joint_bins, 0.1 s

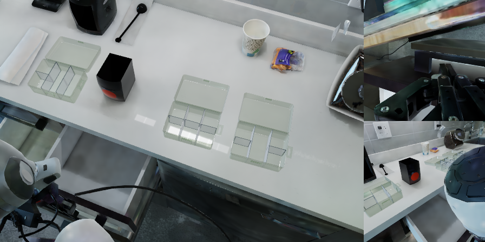R joints -46 -23 106 -157 24 131 49, 171 193 -53, -22 -42 -88, 20 86 -46, 1. Camera -1 -151 962, 45 4 -89, 9 -100 0

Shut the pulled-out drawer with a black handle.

125 126 129 129 128 129 128 0
